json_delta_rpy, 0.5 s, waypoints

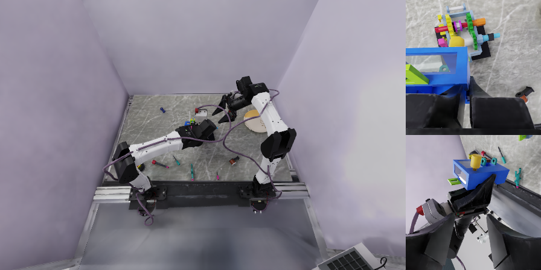R 301 -73 307, -2 82 -58, -28 -56 -78, 54. L 274 7 207, 80 -12 -59, -10 -99 7, 6. Camera -196 22 937, 53 -3 -85, -2 -100 2

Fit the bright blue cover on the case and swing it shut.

{"right": {"position": {"x": 0.2, "y": -0.2, "z": -0.4}, "rotation": {"roll": -0.3, "pitch": 0.5, "yaw": 0.0}}, "left": {"position": {"x": -15.9, "y": -34.3, "z": 45.0}, "rotation": {"roll": 4.9, "pitch": -13.9, "yaw": -7.7}, "grip": 0.00}}
